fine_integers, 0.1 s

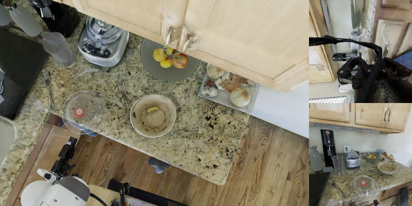R 302 463 8, 100 -6 -3, -3 -2 -100, 46. Camera 338 79 1317, 19 5 -98, 30 -95 1
30186,46324,757,-12140,12673,-12522,4601

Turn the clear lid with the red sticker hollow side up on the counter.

29841,46119,783,-11769,12523,-12564,4579
